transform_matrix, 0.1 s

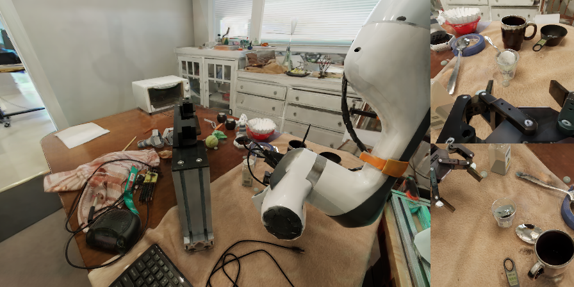R 423 -15 68, 10 -90 -43, -99 -9 -4, 88. Camera 380 529 511, 45 -72 -52, -85 -52 -1
matrix: -0.002 -0.995 0.100 0.423 -0.433 -0.090 -0.897 -0.015 0.901 -0.045 -0.430 0.068; gripper: 0.088

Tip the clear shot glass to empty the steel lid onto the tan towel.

matrix: 0.054 -0.987 0.148 0.431 -0.415 -0.157 -0.896 -0.020 0.908 -0.014 -0.419 0.060
